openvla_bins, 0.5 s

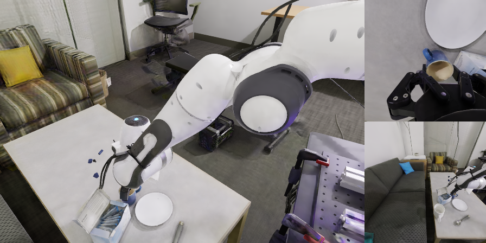R -209 268 871, -21 79 58, -7 58 -81, 63. Camera 779, 0 -81 -58

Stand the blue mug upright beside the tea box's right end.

126 127 127 128 128 128 223
